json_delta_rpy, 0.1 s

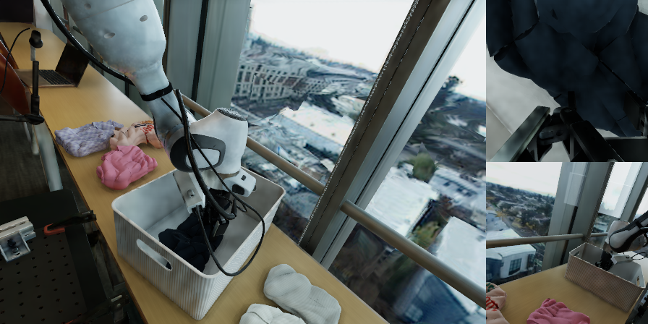R 611 -31 41, -1 -2 -100, 17 99 -2, 51. Camera 304 -414 552, 61 63 -49, 78 -58 22

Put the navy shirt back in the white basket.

{"arm": {"rotation": {"roll": -0.1, "pitch": -0.1, "yaw": -0.1}, "grip": 0.58}}
